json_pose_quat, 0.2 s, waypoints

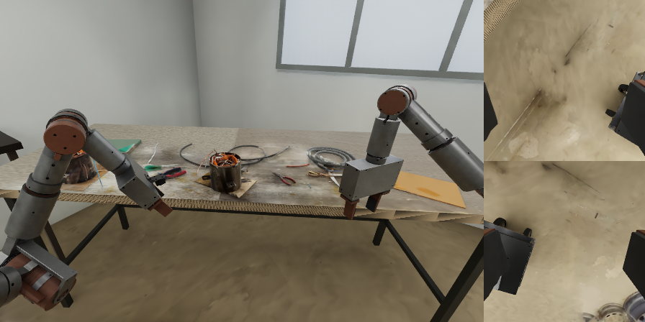R 627 -326 118, 1 1 -100, 37 -93 0, 72. L 657 209 121, 26 -43 -87, -86 -52 0, 72. Base. Camera 139 1 502, 90 -2 -44, -2 -100 1
{"right": {"position": [0.627, -0.326, 0.118], "rotation": [0.002, -0.982, -0.190, -0.003], "gripper": 0.072}, "left": {"position": [0.657, 0.209, 0.121], "rotation": [0.126, 0.841, -0.475, 0.226], "gripper": 0.072}, "base": [0.000, 0.000, 0.000]}

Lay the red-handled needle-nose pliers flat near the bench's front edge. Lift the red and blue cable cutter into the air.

{"right": {"rotation": [0.002, -0.982, -0.191, -0.004]}, "left": {"position": [0.658, 0.209, 0.121], "rotation": [0.126, 0.841, -0.475, 0.227]}, "base": [0.010, 0.001, 0.006]}
